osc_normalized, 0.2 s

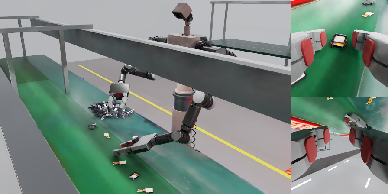R 501 -91 168, 47 80 -37, -86 52 2, 56. L 594 179 20, 50 -73 -46, -83 -55 -2, 70. Base. Camera 1076 1455 855, -43 -83 -34, -89 46 0

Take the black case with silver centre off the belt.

[0.000, 0.000, 0.000, 0.000, 0.000, 0.000, -0.05, -0.003, 0.000, -0.002, 0.000, 0.000, 0.000, 0.33, 0.000, 0.000, 0.000]
